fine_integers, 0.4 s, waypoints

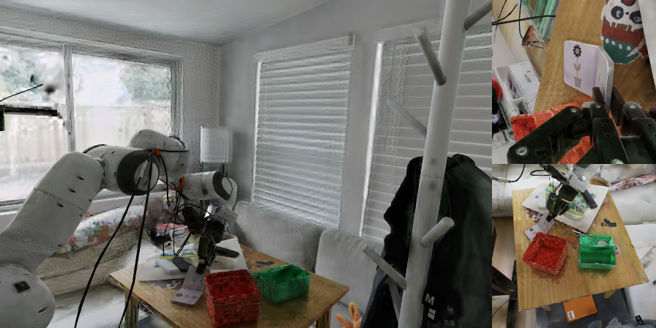R 490 91 47, -62 -46 -64, 51 38 -77, 13. Camera -9 -703 519, 63 76 -14, 77 -63 4
48953,9147,4748,-11434,-22687,10693,1271

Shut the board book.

48526,9267,4560,-11667,-22625,10385,0
